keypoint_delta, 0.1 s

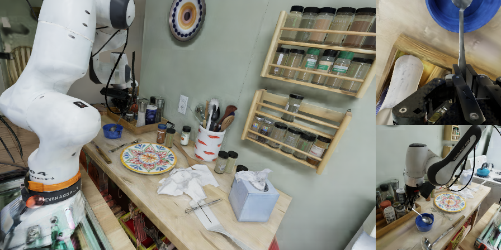R -314 409 1034, 5 98 19, -97 1 24, 13. Camera 521, 7 37 93, 98 -18 0

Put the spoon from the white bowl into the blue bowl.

R497512509490498510514498504
